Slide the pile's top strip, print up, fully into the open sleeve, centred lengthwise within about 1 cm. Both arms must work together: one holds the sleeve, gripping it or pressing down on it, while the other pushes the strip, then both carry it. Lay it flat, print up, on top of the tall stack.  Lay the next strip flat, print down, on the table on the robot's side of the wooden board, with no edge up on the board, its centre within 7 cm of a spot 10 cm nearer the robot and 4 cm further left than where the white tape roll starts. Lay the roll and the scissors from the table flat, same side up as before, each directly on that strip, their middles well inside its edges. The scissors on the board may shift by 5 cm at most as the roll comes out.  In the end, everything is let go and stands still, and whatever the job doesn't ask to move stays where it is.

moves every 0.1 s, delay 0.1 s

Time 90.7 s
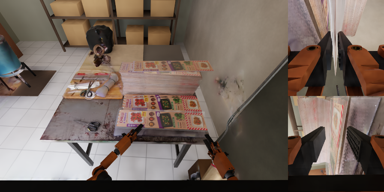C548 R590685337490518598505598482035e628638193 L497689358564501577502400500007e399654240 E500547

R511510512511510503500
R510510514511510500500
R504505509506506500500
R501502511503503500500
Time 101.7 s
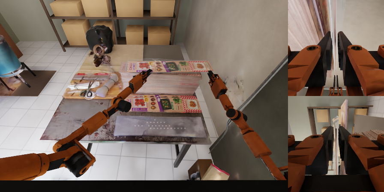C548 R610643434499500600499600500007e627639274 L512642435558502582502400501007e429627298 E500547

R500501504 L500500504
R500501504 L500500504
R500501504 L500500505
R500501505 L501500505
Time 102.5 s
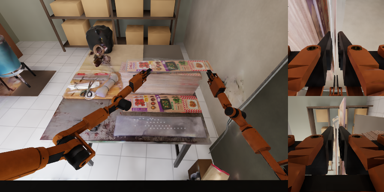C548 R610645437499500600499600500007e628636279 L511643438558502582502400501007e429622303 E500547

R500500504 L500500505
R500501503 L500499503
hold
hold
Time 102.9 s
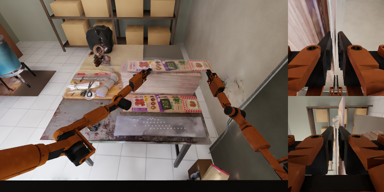C548 R610645438499500600499600500007e628636280 L511644440558502582502400501007e429620305 E500547

hold
hold
L500500497500500499514
L499500495500500499512
L499499493500500500510
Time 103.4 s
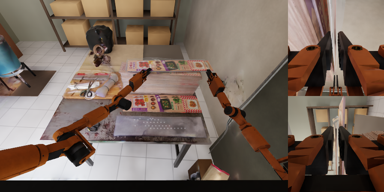C548 R610645438499500600500600500007e628635280 L511643439558501581501400501015e429621304 E500547

R500501500 L498500491
L498500491
L499501492
R501501500 L499500493
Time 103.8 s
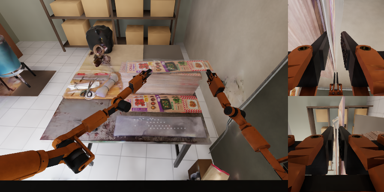C548 R610645438499500600500600500007e628635280 L511644435558502581502400501017e428626300 E500547

L499500496
R500501500 L499500496
R500502500 L499500495
R500502500 L499500495
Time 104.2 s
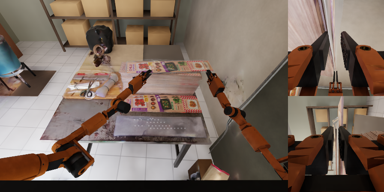C548 R610646439499500600499600500007e628635280 L511643433558501581502400501017e428629297 E500547

R500502500 L499500496
L499499496
R500502500 L499499496
L499500495
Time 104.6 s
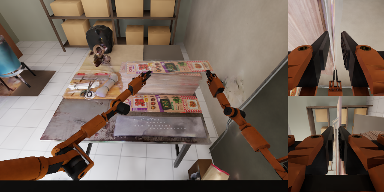C548 R610647439499500600499600500007e628635280 L511644431558502581502400501017e427631294 E500547

R501501500 L499500495
R501502500 L499500496
R500502500 L499500496
R501502500 L499500495
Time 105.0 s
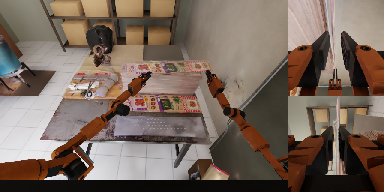C548 R610647439499500600498600500007e628635281 L510644429558502581502400501017e427633292 E500547

R501502500 L499500495
L500499497
L500499499
hold
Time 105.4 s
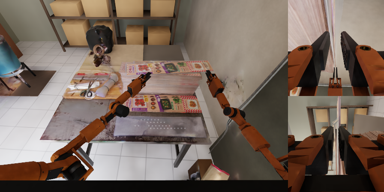C548 R610647439499500600499600500007e628635281 L510644428558502581502400501017e427634291 E500547

hold
L500502500
L500504499
L500504498
L500504498
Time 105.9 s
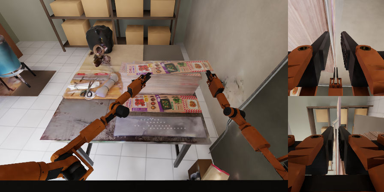C548 R610647439499500600499600500007e628635281 L510645428558502581502400501017e427634291 E500547

L500503499
L500502498
R500500499499501500494 L500501496
L500501495
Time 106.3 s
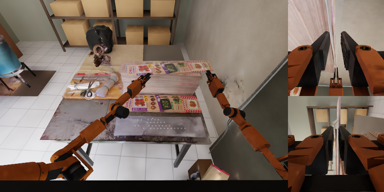C548 R611647439500500600500600500007e628635281 L510645427558501582501400501017e427635290 E500547

R499501500500501500494 L500501495
R500500500 L500501496
R500499500500502500494 L500501496
L500500497
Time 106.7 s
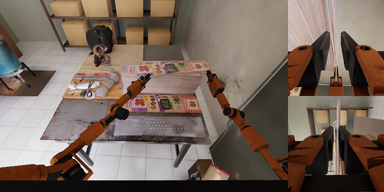C548 R611647439501500600501600500007e626636280 L510646425558501581502400500017e427636288 E500547

R500500500500503500494 L501500496
R501500500500504500494 L500500495
R500501499500504500494 L500500496
R501501499500504501494 L500501498
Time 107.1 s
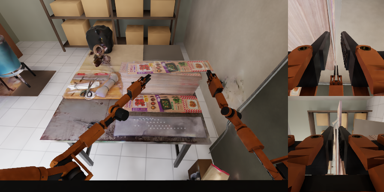C548 R611647439505500600501600500007e621638280 L509645424558501581502400500017e427637286 E500547

R501501499500505500494
R500501500499504500494
hold
hold
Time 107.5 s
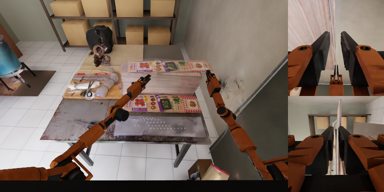C548 R610647439509500600500600500007e615640280 L509646423558501581502400500017e427637286 E500547

R502501499
R502501499
hold
hold
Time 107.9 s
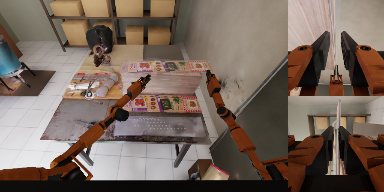C548 R610647439509501600500600499007e614640279 L509646423558501581502400500017e427637286 E500547

hold
hold
hold
hold
R500500500500500500520 L499500494500501500540
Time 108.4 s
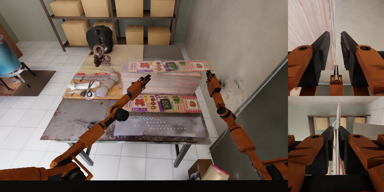C548 R611647439510501600500600499007e614640279 L509646423558501581502400500017e426638286 E500547

R500500499500500500520 L498501488500503500540
R500500499500500501517 L496504487500503500540
R501499500501500501505 L496504487500503500525
R501500500 L497503486500503500514
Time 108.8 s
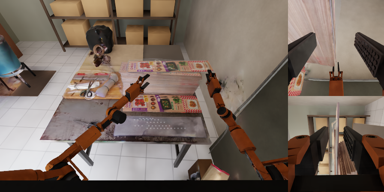C548 R610648438509501600500600499025e614640279 L508646418561501579501400500065e421640284 E500547

R500500499 L496502486500503500506
L497503489
R500500497 L496504490499503501500
R500500495 L495504489498505501500
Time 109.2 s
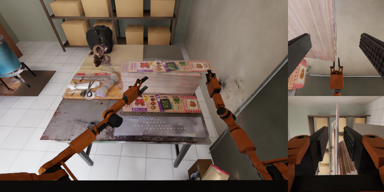C548 R611647438510500600501600500025e614641279 L508648413565502576502400500070e413641282 E500547

R500501494 L492506489498505502500
R500500494 L493505488499504502500
R500500494 L494505488499504502500
R500500496 L496504492499503501500
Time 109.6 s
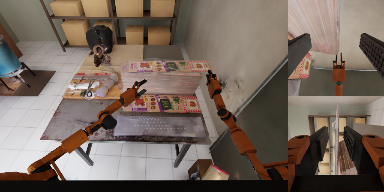C548 R611648436510500600501600500025e614642276 L504650408569505572504400503070e404641283 E500547

R499500493 L495504493497502503500
R499500488 L493505490495501505500
R499501486 L493505488495501505500
R499501486 L493507488494502505500
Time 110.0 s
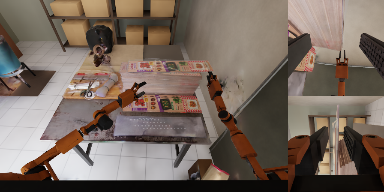C548 R611648432510500600501600500025e613644272 L503652404571513569510401508070e400641282 E500547

R499501491 L495504493496501504500
R496502492498500500500 L496503495497500504500
R494503490 L496502493496500504500
R491504488498500501500 L495504491495500505500
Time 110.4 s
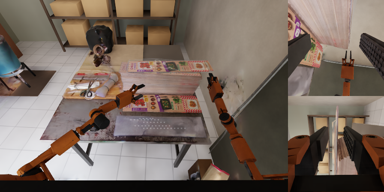C548 R608648428509501600501600499025e608647268 L501653401570522568516402515070e398642281 E500547

R491505487497499500500 L495504492495500505500
R492504488 L495504492495500505500
R494504491498500501500 L496502494497500504500
R493504492e473503493 L497502495497500503500
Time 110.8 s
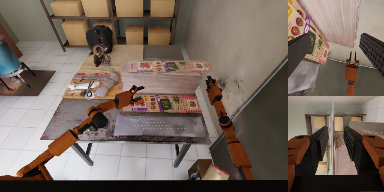C548 R607650423509505599501600495025e599649263 L499655397568531566523405521070e397642280 E500547

R489505491497500501500 L497503495496500503500
R488506491497500504500e467501492 L497502494497500504500
R487506491497500502500e482501491 L497502494497500504500
R491505491497500497500 L496502494496500503500
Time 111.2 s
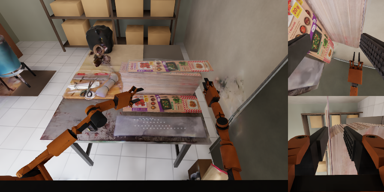C548 R603652420509509599501600491025e585649260 L497657395566538564528408526070e397642280 E500547

R490505491497500500500 L496502495496500503500
R488505491497500500500 L496503495497500504500
R490503493497500500500 L497502495498500503500
R490504493 L498502495497500503500
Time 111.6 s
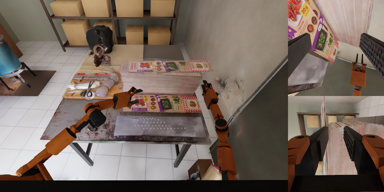C548 R598654416509514599501599486025e577649258 L495658393564544563532410530070e397642281 E500547

R490504492497500500500e483497494 L497502495497500503500
R489505491496500500500 L497502495497500503500
R489504491 L497503494496500504500
R488503492498500500500 L497502494497500504500
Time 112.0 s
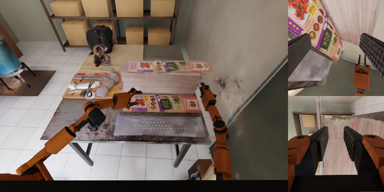C548 R594656413509518598501598482025e568647256 L494659390562551560536414535070e397641282 E500547

R489504492497500500500 L496501495497500503500
R488504492497500500500 L496502495497500503500
R489504492497500500500 L497502495497500503500e504499503
R489504492497500500500 L497502494496500503500
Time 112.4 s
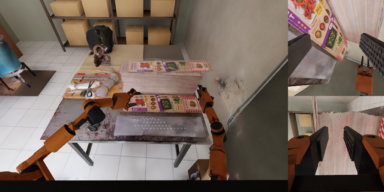C548 R589658409509522597501597478025e562646253 L492661388559556558541417539070e397640284 E500547

R489504492497500500500e494499493 L497501494497499503500
R489504492497500501500e497500492 L496502494497499503500
R490504492497500499500 L496503494496499503500
R490504492497500499500 L497503493496499503500
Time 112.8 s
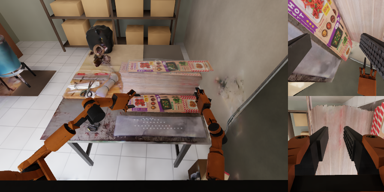C548 R586660406509527596501596473025e557644251 L490662386555562555544422544070e398640285 E500547

R488504492497500500500 L497502494497500503500
R489504491497500500500e496500492 L496502494497500503500
R489503492497500500500e501502492 L496502494497499503500
R491504492497499499500 L496503494497498502500
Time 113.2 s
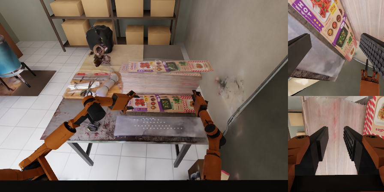C548 R580663402509532594501595468025e552643248 L489663383552567553547426548070e398639286 E500547

R490503492497500500500 L496503493496498502500
R489504492497500500500 L496502493496498502500
R488503492e499501492 L497502493497498502500
R489504492497500500500e503503491 L496503493497498502500
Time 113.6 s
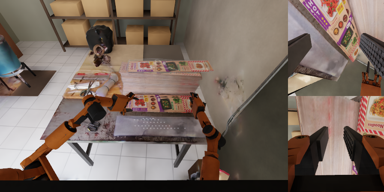C548 R576665398508536593500593464025e549642246 L487664380549571551547430554070e399639287 E500547

R490504492496500499500 L496503493496498502500
R490503492 L496503493496498502500
R489503492498500500500e500501493 L496503493497498502500
R489504492497500500500e502502493 L496503493497498502500
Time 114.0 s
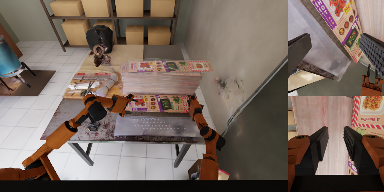C548 R571667394509540591500591460025e548641243 L485666377545575548547434559070e401639287 E500547

R490503492497499499500 L496503493496498502500
R489503492497499500500 L496503492496498502500
R489504492497500500500 L496502492497497502500
R489503492497500500500e503502494 L496503493497497502500
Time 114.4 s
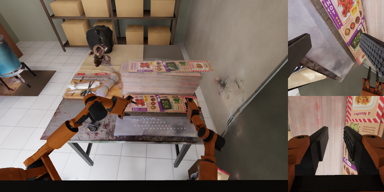C548 R568669391509544589501589455025e548641241 L484667374541579546547439564070e402638288 E500547

R489503492497500500500e508506493 L496503493496498502500
R490503492498499498500 L495503493496498502500
R490504492498500499500 L496503493497498502500
R489504492497500500500 L496503493497498502500
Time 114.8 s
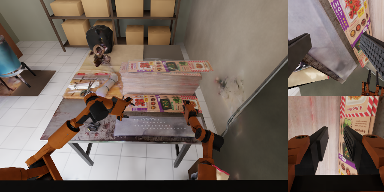C548 R564671387509548587502587451025e548642238 L482669371537583543546444568070e404638288 E500547

R488503492497500500500e508505496 L496503492496497502500
R489503492497500500500e512507496 L496503492496497502500e509501499
R490503492497499498500 L496502493497498502500
R490503492498500500500 L496503492497498502500
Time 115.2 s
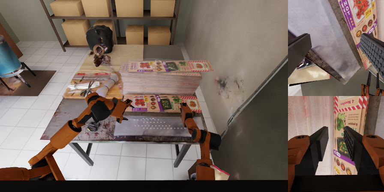C548 R560674384509553584502585447025e548642237 L480670368533586540546449573070e406638288 E500547

R489503492498500500500e506504496 L495503492496497502500
R488504492497500500500e511506498 L496503493496497502500
R490503493497499499500 L497503493497498502500
R494501497 L495504491496498503500
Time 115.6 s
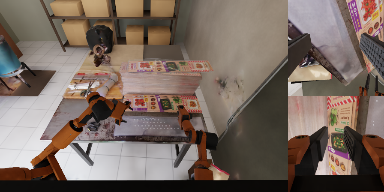C548 R555676380509557582502582443025e550643235 L478671364529589536544454577070e408638288 E500547

R498499500e516508501 L493504489495496503500
R499498500e522511503 L494504489494496503500
L494505489494496503500
L493504489495496503500
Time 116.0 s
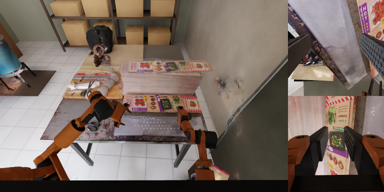C548 R555677379509557581502582442025e555646236 L475673360523592531541462583070e410638288 E500547

R499498501e519508504 L496502493497498502500
Re527512506 L496503493497498502500
R502500501 L494505489495497503500
L493505488494496503500e500496505
